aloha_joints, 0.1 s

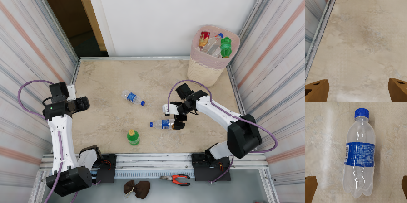R joints 30 83 56 -50 -26 -62, 208 -103 113, -5 46 -88, 100 8 -1, 92. L joints 18 56 62 -63 1 -1, 231 377 238, 54 17 -83, 30 -95 0, 63. Camera -166 0 962, 49 0 -87, -1 -100 -1
[0.317, 0.971, 1.086, -1.092, 0.012, -0.011, 0.68, 0.526, 1.452, 0.972, -0.878, -0.449, -1.085, 0.99]

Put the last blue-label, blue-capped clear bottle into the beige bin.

[0.317, 0.971, 1.086, -1.092, 0.012, -0.011, 0.69, 0.547, 1.465, 0.938, -0.778, -0.431, -1.036, 0.94]
